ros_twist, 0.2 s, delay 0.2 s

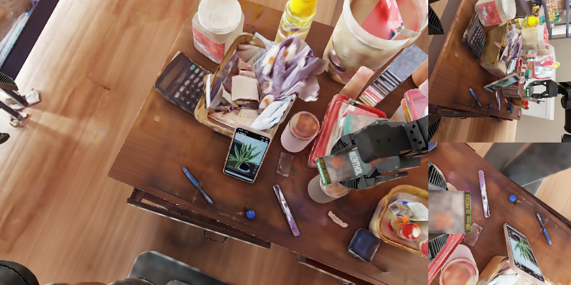R 423 -197 168, -24 34 -91, 83 56 0, 51. L 291 418 205, 32 -88 -34, -94 -35 0, 94. Camera 195 -18 851, 26 10 -96, 36 -93 0

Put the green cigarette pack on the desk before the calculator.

right_twist: {linear: {x: -0.071, y: 0.122, z: -0.020}, angular: {x: 0.00, y: 0.00, z: -0.12}}
right_gripper: {position: 0.046}
left_twist: {linear: {x: 0.000, y: 0.000, z: 0.000}, angular: {x: 0.00, y: 0.00, z: 0.00}}
left_gripper: {position: 0.094}
